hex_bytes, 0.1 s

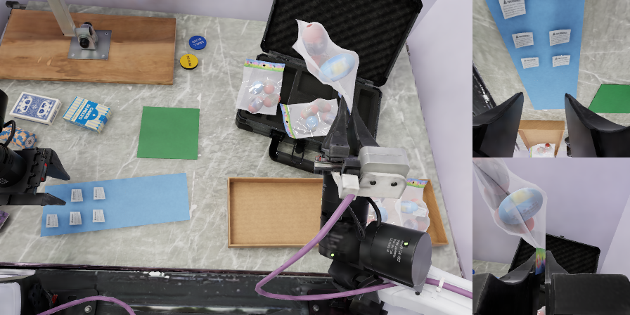R 181 352 241, 0 -48 88, 97 -21 -12, 4. L -279 603 191, 7 100 -1, -2 1 100, 46. Camera 707, 8 91 41, 100 -9 0

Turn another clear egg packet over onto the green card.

79C7857F581472B867FFF800800800800800800766
